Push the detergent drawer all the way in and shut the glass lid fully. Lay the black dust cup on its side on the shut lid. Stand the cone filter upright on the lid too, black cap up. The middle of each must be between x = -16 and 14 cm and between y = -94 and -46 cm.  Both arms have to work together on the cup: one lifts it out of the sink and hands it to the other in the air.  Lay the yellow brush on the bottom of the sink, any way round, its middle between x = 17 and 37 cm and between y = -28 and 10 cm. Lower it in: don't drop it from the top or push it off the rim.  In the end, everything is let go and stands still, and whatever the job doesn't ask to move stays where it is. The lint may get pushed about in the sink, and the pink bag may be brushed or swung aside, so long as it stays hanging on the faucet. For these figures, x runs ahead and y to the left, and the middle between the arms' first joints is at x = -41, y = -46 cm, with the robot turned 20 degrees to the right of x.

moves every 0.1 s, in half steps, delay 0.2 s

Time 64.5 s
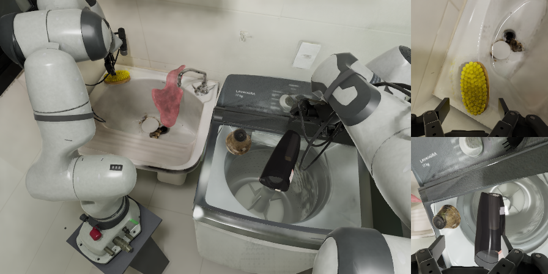C557 R573675370471594517585534460088e554573252 L393721487497599515520515403078e418596377

hold
hold
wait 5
L499516503500498500500
L498532505500496500500
L498554511501494502500
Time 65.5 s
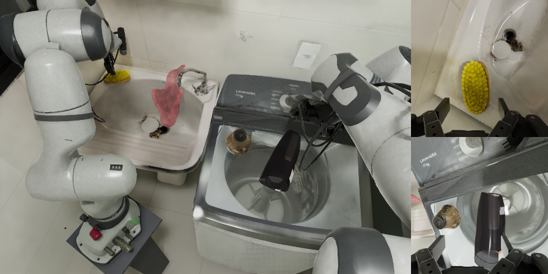C557 R573675370471594517585534460088e554573252 L392721487497599514521515403078e418597378

L497562516
L498556513
L498548511502498499500
L497540510
L497540510
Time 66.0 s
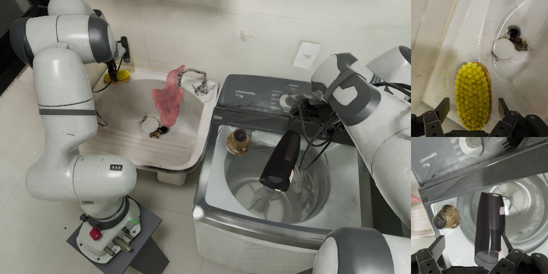C557 R573675370471594517585534460088e554573252 L392735489495599514523515404078e418604384

L500524506
L502506506500500500460
L501494502500500500460
L500498500500498500460
L499500498500498500460
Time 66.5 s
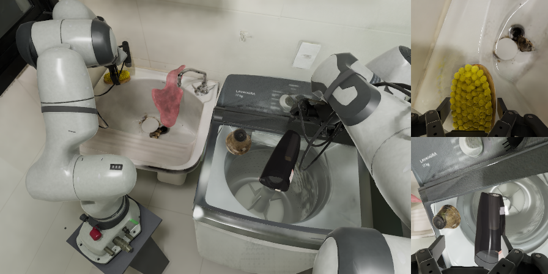C557 R573675370471594517585534460088e554573252 L392740490496599514524515404066e417607387

L500500500500500500460
L500500500500500500460
hold
hold
hold
hold
